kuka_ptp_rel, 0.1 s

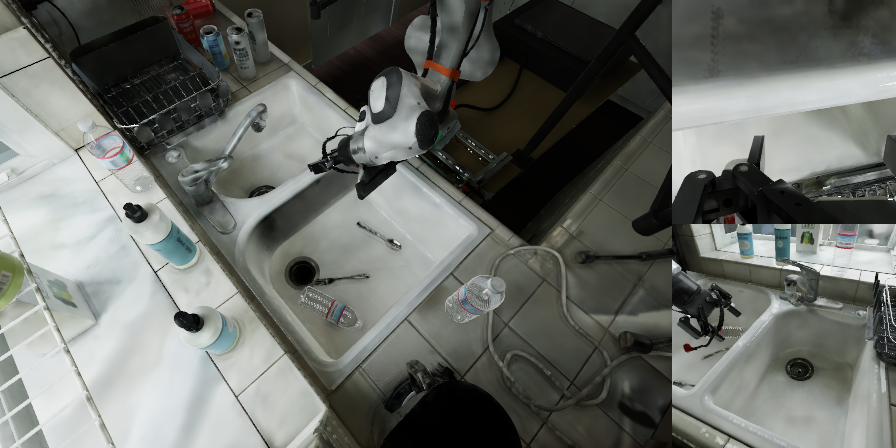R joints 16 -12 3 -151 -58 124 146, 431 -12 49, 24 -66 -71, 97 13 21, 86. Camera 737 434 723, -28 -36 -89, -78 62 0

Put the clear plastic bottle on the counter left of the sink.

PTP_REL {A1 0.23, A2 0.93, A3 0.17, A4 0.58, A5 0.30, A6 1.64, A7 0.14}
